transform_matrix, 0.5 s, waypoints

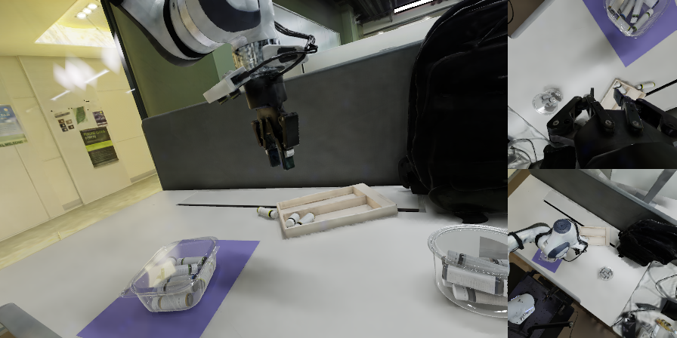R 585 -125 221, -2 -3 -100, 58 82 -3, 45. Camera 154 -334 341, 82 52 -24, 48 -85 -22
matrix: -0.817 0.577 -0.020 0.585 0.577 0.816 -0.027 -0.125 0.001 -0.033 -0.999 0.221; gripper: 0.045

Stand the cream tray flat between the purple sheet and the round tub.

matrix: -0.517 0.856 -0.007 0.727 0.856 0.517 -0.001 -0.196 0.003 -0.007 -1.000 0.089
